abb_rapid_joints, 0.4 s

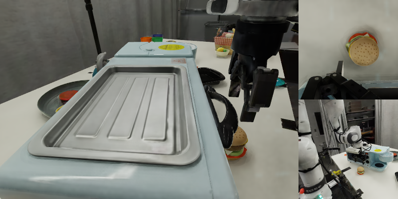R joints 3 3 12 -156 -2 160 -2, 388 103 116, 0 0 -100, -33 94 0, 88. Camera 402 455 315, 42 -76 -49, -88 -46 -4
MoveAbsJ [2.7,3.4,11.6,-156.0,-2.4,160.4,-2.4], vmax, fine, tool0;
g_MoveTo 88.2;

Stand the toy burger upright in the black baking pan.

MoveAbsJ [5.3,13.8,7.4,-154.1,-9.4,168.8,12.6], vmax, fine, tool0;
